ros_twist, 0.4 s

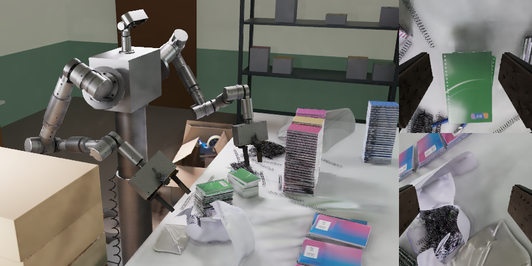R 370 -449 200, 78 0 -63, -32 -86 -40, 78. L 509 35 162, 19 -16 -97, -64 -77 0, 57. Camera 890 -1678 922, -32 88 -34, 94 34 0

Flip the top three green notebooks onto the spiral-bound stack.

right_twist: {linear: {x: 0.000, y: 0.000, z: 0.000}, angular: {x: 0.00, y: 0.00, z: 0.00}}
right_gripper: {position: 0.077}
left_twist: {linear: {x: -0.001, y: 0.000, z: -0.002}, angular: {x: 0.00, y: -0.01, z: 0.02}}
left_gripper: {position: 0.055}
